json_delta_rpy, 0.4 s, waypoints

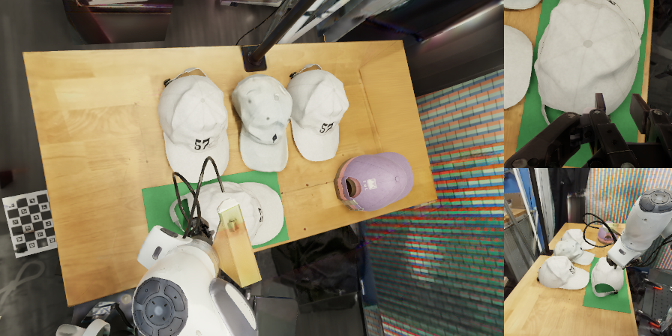R 353 86 162, 21 -40 -89, -89 -46 -1, 28. Camera 383 292 886, 19 -35 -92, 15 -91 38

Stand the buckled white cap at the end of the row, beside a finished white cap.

{"arm": {"position": {"x": 51.3, "y": -49.6, "z": 4.4}, "rotation": {"roll": 17.9, "pitch": 8.8, "yaw": -5.6}, "grip": 0.59}}
